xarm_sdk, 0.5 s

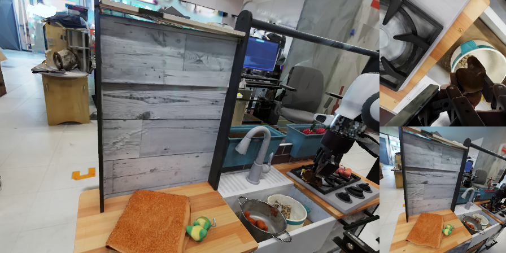R 585 -149 190, 5 10 -99, -70 71 4, 35. Camera 256 483 525, 84 -38 -37, -36 -92 14
arm.set_servo_cartesian([585.4, -149.2, 189.8, 177.6, 6.1, -135.7])
arm.set_gripper_position(327)

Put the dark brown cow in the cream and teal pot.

arm.set_servo_cartesian([564.9, -66.0, 101.1, 174.7, 6.5, -144.7])
arm.set_gripper_position(0)
